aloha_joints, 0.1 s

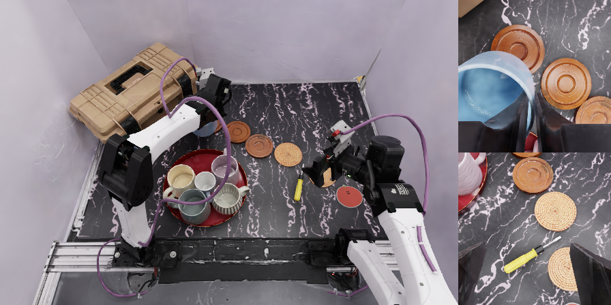R joints -1 40 37 -29 -37 -20, 233 -217 203, 69 59 -42, 64 -76 0, 91. L joints -32 109 90 -26 -27 -33, 454 94 164, 76 6 -64, 17 -98 11, 6. Camera -126 22 852, 51 2 -86, 0 -100 -3
[-0.555, 1.900, 1.562, -0.462, -0.472, -0.572, 0.06, -0.011, 0.692, 0.644, -0.501, -0.641, -0.341, 0.99]

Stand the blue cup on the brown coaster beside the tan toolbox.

[-0.487, 2.095, 1.844, -0.604, -0.263, -0.417, 0.00, -0.011, 0.692, 0.644, -0.501, -0.641, -0.341, 1.00]
